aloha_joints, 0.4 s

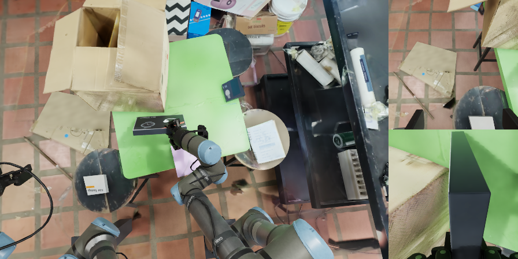R joints -59 -92 -133 -4 101 119, 509 -105 229, 46 47 -75, -86 5 -50, 27. L joints -45 -55 -110 -85 73 40, 376 378 461, 47 1 -88, 3 -100 0, 87. Camera 286 -150 1270, 20 -7 -98, -10 -99 5
[-0.782, -0.960, -1.913, -1.479, 1.270, 0.697, 1.00, -1.036, -1.599, -2.317, -0.065, 1.754, 2.079, 0.31]

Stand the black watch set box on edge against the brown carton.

[-0.782, -0.960, -1.913, -1.479, 1.270, 0.697, 1.00, -0.853, -1.617, -2.258, -0.109, 1.617, 2.273, 0.00]
